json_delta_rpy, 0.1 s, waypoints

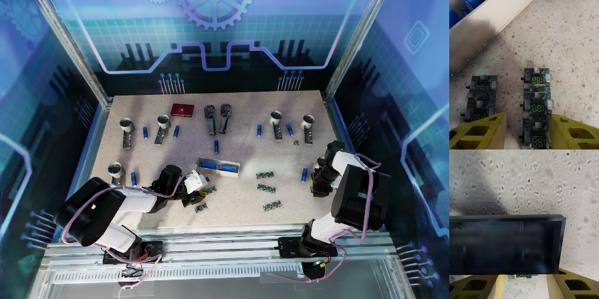R 216 -383 18, 0 3 -100, -99 13 0, 34. L 224 72 18, 31 -70 -65, -92 -40 -1, 35. Camera -147 -8 901, 54 -2 -84, -3 -100 0

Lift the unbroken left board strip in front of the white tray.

{"right": {"position": {"x": -17.0, "y": 8.2, "z": 24.1}, "rotation": {"roll": 0.1, "pitch": 0.4, "yaw": -0.4}, "grip": 0.33}, "left": {"position": {"x": -8.8, "y": 4.1, "z": -8.7}, "rotation": {"roll": 0.4, "pitch": 0.8, "yaw": -0.1}, "grip": 0.36}}
